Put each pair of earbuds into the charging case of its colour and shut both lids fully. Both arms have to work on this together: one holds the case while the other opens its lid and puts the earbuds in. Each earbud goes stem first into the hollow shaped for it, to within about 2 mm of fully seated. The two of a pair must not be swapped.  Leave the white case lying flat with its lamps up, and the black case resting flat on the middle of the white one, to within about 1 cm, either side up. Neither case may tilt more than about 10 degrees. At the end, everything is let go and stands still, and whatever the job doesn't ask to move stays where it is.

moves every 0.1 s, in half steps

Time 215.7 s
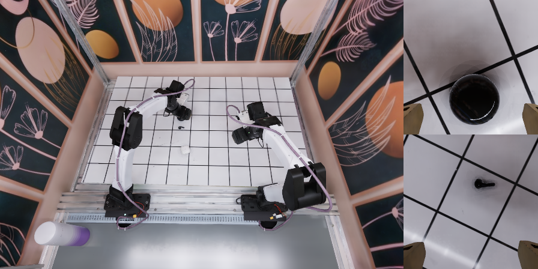C560 R543708372484591537592500540072 L466727418515594530589500455075

L502542500
L500544498
L500548496494500504500
L498550494494500504500
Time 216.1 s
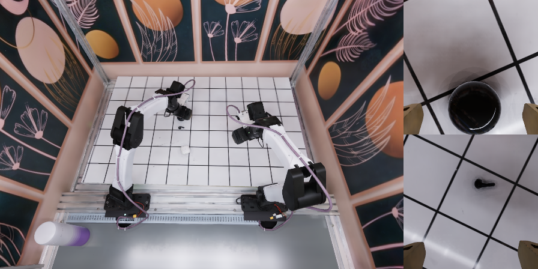C560 R543708372484591537592500540072 L467729419516594531589500455075

L498546492492500504500
L496540490494500504500
L498534492494500504500
L498532492494500504500
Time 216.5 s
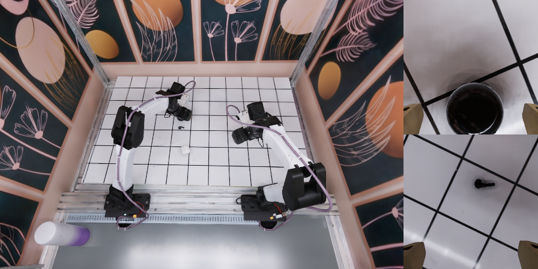C560 R543708372484591537592500540072 L467731419515594531589500455075

L498530492494500504500
L498530492494500504500
L498528492494500502500
L498520494
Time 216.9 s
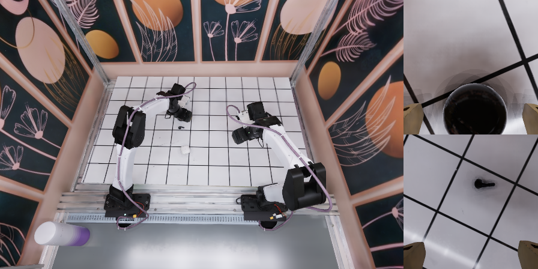C560 R543708372484591537592500540072 L467734418514595529589500455075

L498510496
hold
hold
hold
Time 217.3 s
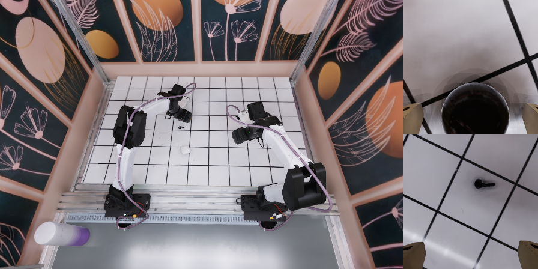C560 R543708373484591537592500540072 L467735418514595528589500455075

L500498498500500500468
L500498500500500500468
L500498500500500500483
L500498500500500500494
